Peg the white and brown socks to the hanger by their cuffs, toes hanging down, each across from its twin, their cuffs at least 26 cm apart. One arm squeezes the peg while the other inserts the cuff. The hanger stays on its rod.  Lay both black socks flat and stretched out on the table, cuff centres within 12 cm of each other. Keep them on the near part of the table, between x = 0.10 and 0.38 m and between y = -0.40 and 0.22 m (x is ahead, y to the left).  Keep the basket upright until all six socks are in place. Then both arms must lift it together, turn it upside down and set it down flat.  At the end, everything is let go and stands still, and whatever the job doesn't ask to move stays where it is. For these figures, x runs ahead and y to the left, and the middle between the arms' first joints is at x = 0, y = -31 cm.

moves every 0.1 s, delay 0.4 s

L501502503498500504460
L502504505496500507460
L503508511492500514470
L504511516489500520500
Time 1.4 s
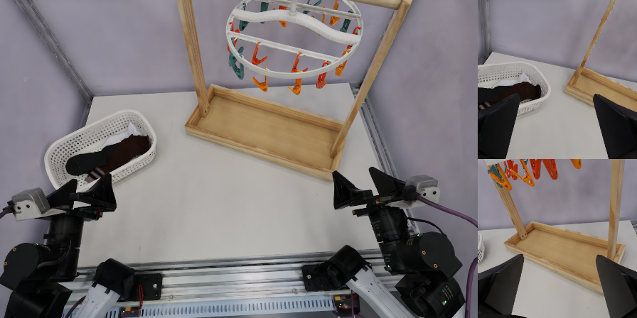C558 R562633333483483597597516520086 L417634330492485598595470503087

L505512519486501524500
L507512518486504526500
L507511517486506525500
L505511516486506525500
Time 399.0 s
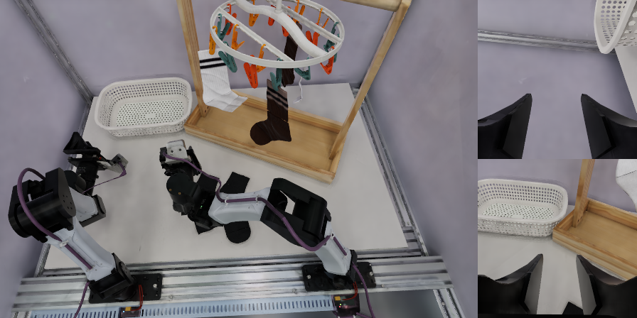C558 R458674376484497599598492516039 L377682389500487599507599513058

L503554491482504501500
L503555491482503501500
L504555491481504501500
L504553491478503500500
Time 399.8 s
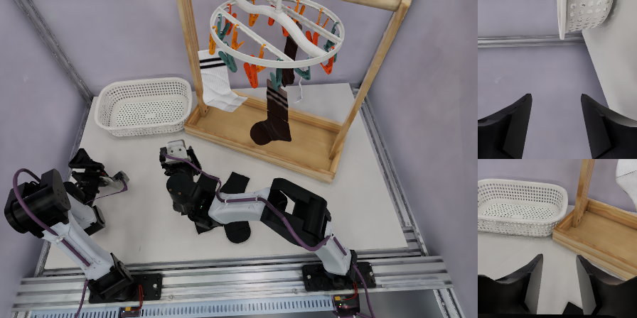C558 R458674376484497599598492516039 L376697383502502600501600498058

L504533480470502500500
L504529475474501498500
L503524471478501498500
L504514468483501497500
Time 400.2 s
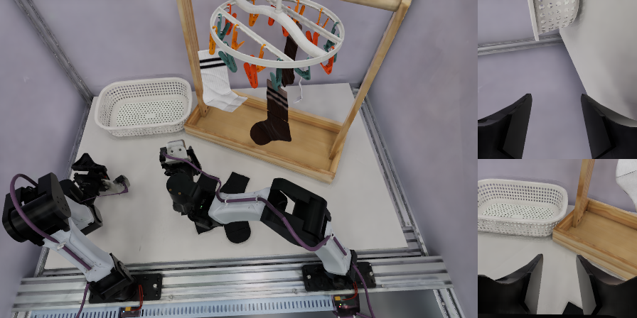C558 R458674376484497599598492516039 L376703381503519598499598481058

L506509466486502497500
L510503465486503496500
L513497466487505494500
L515485468487506493500
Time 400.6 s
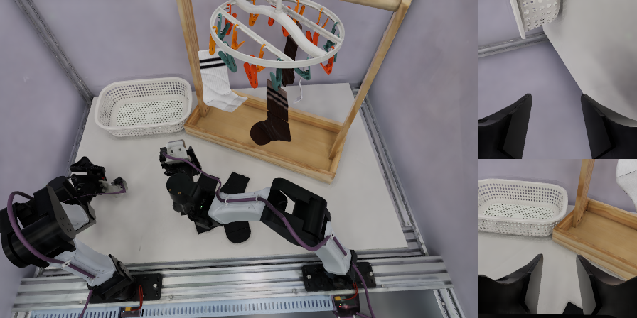C558 R458674376484497599598492516039 L375703376501531595498595469058

L516478470488506493500
L516490479488506492500
L517506485488506492500
L518526489486506490500
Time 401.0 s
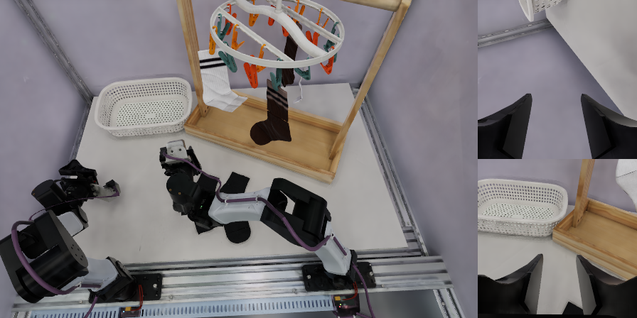C558 R458674376484497599598492516039 L373695369497533594496594467058

L516528491487505491500
L514523493489505492500
L512517495491505494500
L511514495492504495500
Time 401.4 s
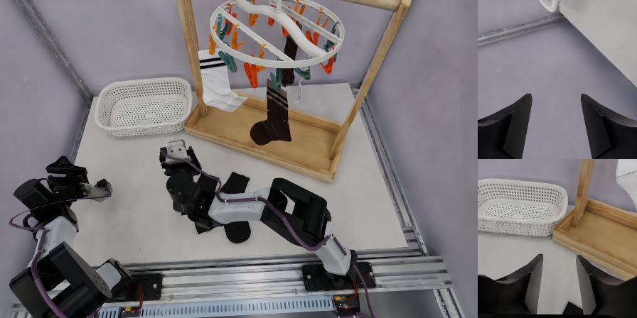C558 R458674376484497599598492516039 L373684364497533595495594467058

L509512496493503495500
L508513495494502495500
L507512495495501495500
L504509496496501496500
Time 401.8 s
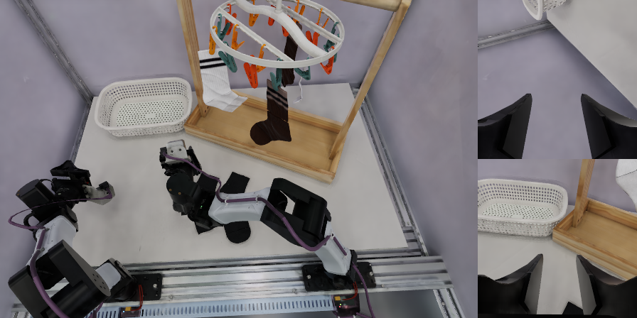C558 R458674376484497599598492516039 L375687363500538593497593462058

L503506498498500498500
L501503499
hold
hold
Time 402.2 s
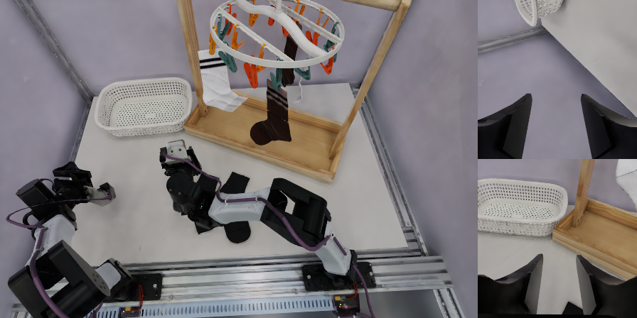C558 R458674376484497599598492516039 L377689363504541591499591459058

L498498509497499498487
L498496518495500497487
L498494532490499495490
L499494539486497494500
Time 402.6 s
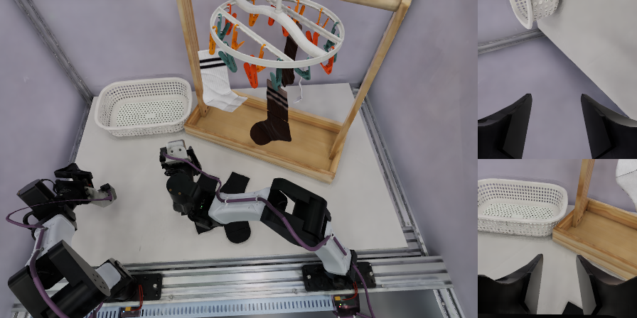C558 R458674376484497599598492516039 L377690362505542590500591457058

L499498533485495493500
L502504531483494493500
L504509529481493493500
L505510527482493494500
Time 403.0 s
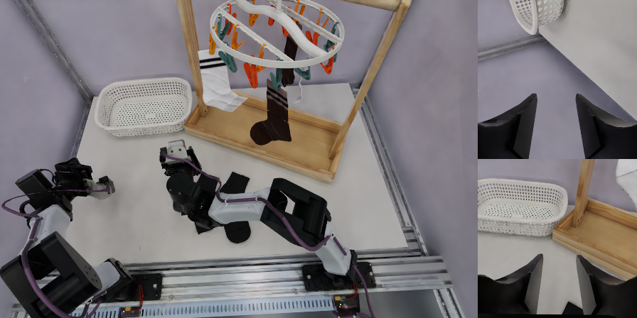C558 R458674376484497599598492516039 L377688369509545589501589454046

L509510528482493496500
L511511526481492497500
L511510524482493498500
L515511525482493499500
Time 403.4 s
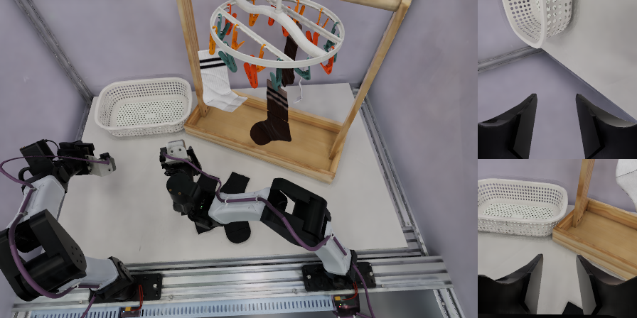C558 R458674376484497599598492516039 L379685381512554584504584446046

L516514522481492500500
L516513519482492501500
L521514519482493502500
L522515516482493503500
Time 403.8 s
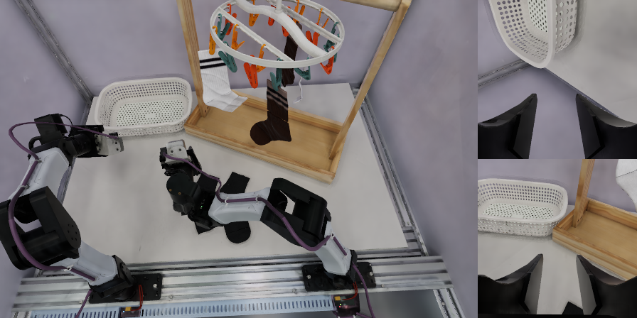C558 R458674376484497599598492516039 L384685394514565574508574433045

L521514514483493504500
L526515513483493505500
L526516509483493506500
L524515507485493507500
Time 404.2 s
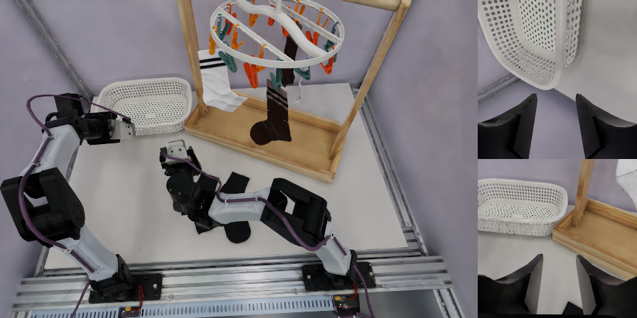C558 R458674376484497599598492516039 L391687404514575565508565424045

L515513501488494506500
L510512496489494506500
L507509495491494506500
L508506498492494507500
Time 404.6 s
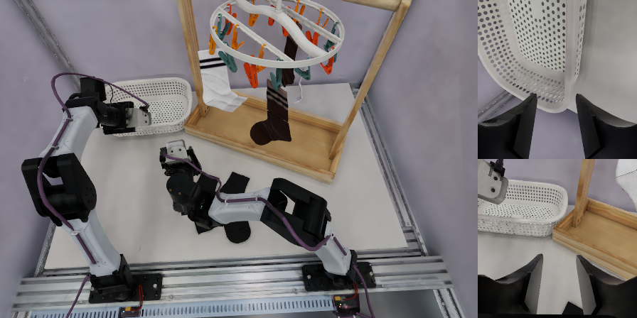C558 R458674376484497599598492516039 L401690412511583555507555417045

L510507499493495506500
L509507498494496506500
L505507497494496505500
L502506497495496505500
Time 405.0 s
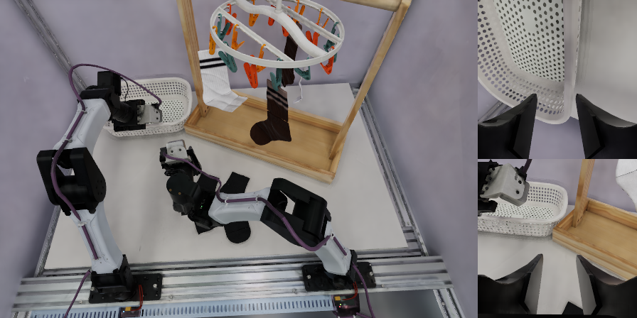C558 R458674376484497599598492516039 L406692414508587548507548412045

L503504498496496505500
L504505498496496505500
L503504498496496505500
L501503498497496504500
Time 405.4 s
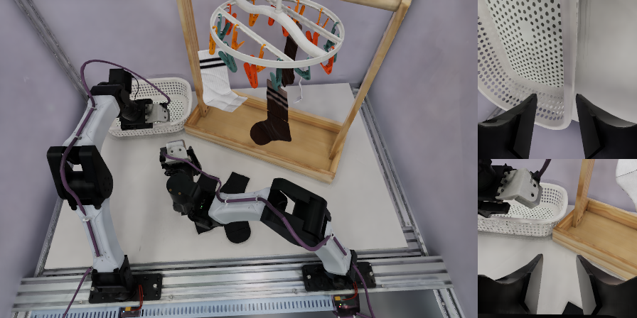C558 R458674376484497599598492516039 L411694415506589544506544410045

L497503497497496504500
L495502496498496504500
L495502497498497503500
L496502497499497503500
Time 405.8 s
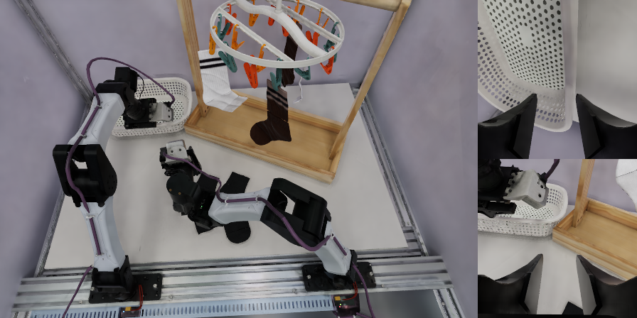C558 R458674376484497599598492516039 L413694416504590543505543410045

L497502497499497503500
L498501498
L499501498
L500502499
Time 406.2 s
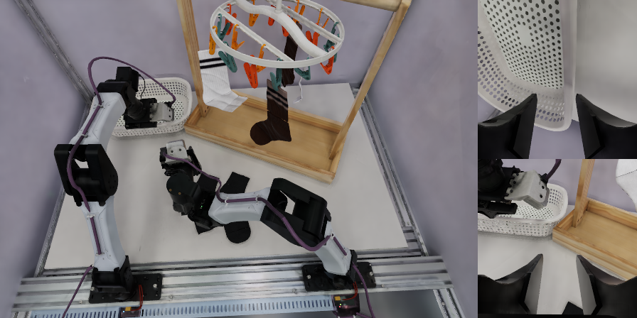C558 R458674376484497599598492516039 L413695416503591542506541409045

hold
hold
hold
hold
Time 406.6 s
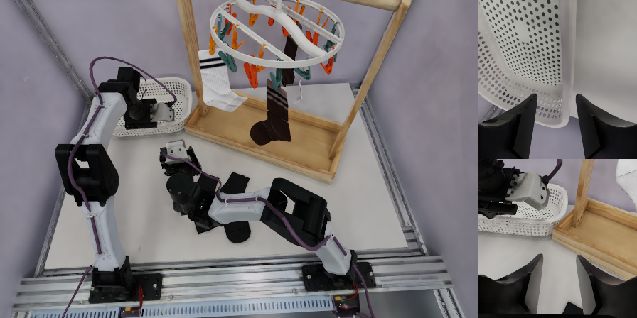C558 R458674376484497599598492516039 L412695415499591541507541409045

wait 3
L503510499499499499500
L506519499
L506525502500498499500
L506525506
L504519510503498499500
L502511511503498500500
L501507510503498500500
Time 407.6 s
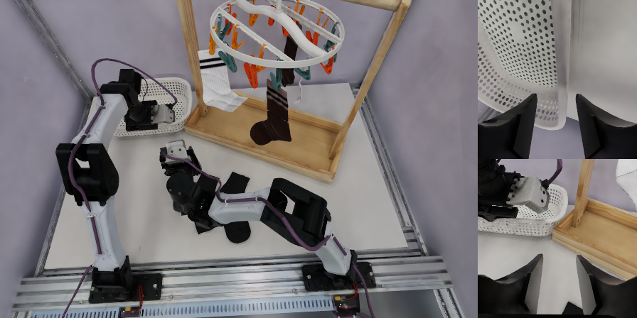C558 R458674376484497599598492516039 L413698414499592539508539408045

L500506509503499500500
L500505510503499500500
L500504510503500500500
L500506509
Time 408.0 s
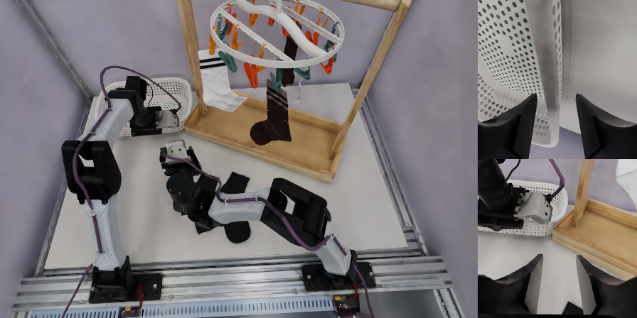C558 R458674376484497599598492516039 L414705415499593538509538408045

L500506509
L500502508503500500500
L500499507503500500500
L500497506503500500500
